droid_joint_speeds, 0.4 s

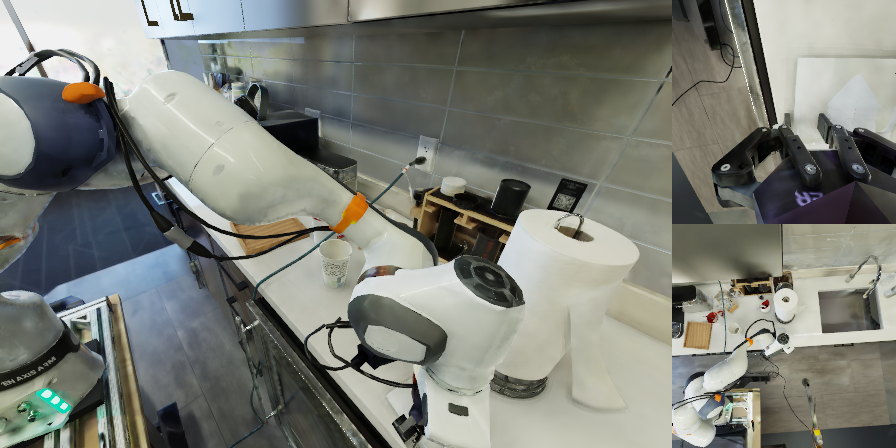R joints -26 46 -27 -85 23 126 38, 483 -518 18, -3 0 -100, 99 -13 -3, 39. Camera 248 -578 551, 53 65 -54, 78 -62 1

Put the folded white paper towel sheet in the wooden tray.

[-0.01, 0.00, 0.01, 0.00, -0.01, 0.01, -0.02, 0.92]
